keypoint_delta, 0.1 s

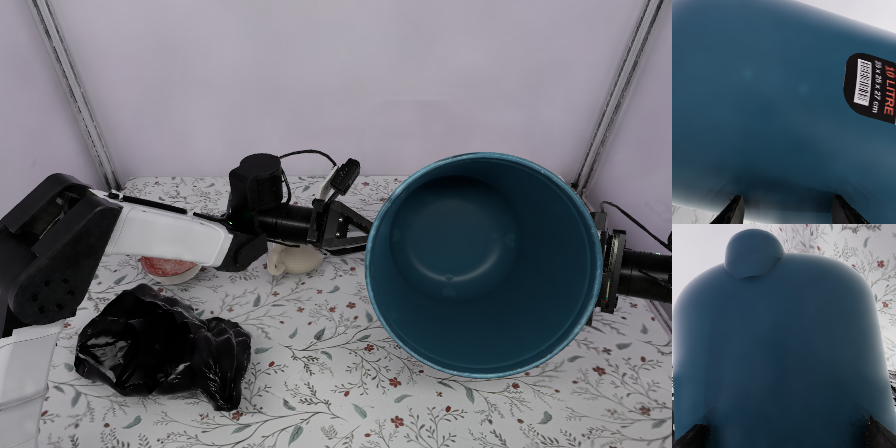R 277 434 438, -84 24 49, -14 78 -61, 94. L 52 437 490, 97 2 -23, -13 -79 -60, 52. Camera 651, -1 64 77, 100 1 0

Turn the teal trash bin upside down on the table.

R487492495476451456491484510 L502472476496524485503483510
